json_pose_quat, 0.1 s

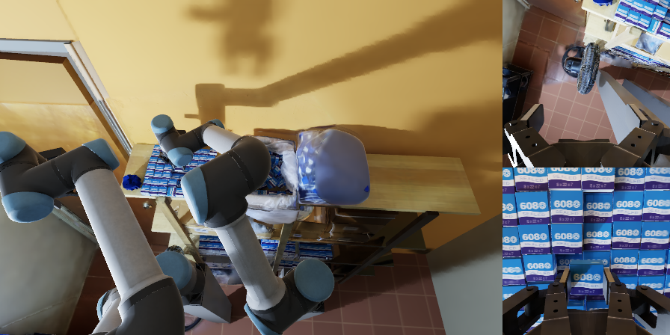R 478 316 51, 0 1 -100, -3 -100 -1, 32. L 163 498 355, 2 0 -100, 33 -95 0, 85. Camera -151 -36 1126, 51 3 -86, 5 -100 0
{"right": {"position": [0.478, 0.316, 0.051], "rotation": [0.003, -1.000, 0.015, 0.001], "gripper": 0.032}, "left": {"position": [0.163, 0.498, 0.355], "rotation": [0.000, 0.986, 0.165, 0.013], "gripper": 0.085}}

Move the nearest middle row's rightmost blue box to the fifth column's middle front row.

{"right": {"position": [0.475, 0.315, 0.051], "gripper": 0.000}, "left": {"rotation": [0.000, 0.986, 0.166, 0.013]}}
